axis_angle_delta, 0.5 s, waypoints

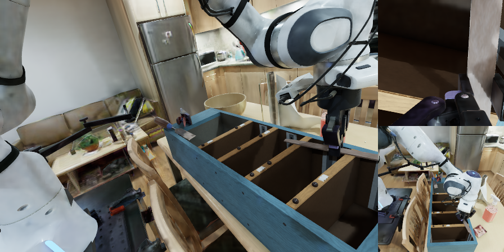R 621 -275 177, 2 -2 -100, 98 17 1, 22. Camera 164 -440 483, 42 82 -39, 81 -53 -24

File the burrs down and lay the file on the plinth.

position: -0.1 -0.6 -0.1; rotation: 0.59 0.79 -0.15 0.4; gripper: 0.0
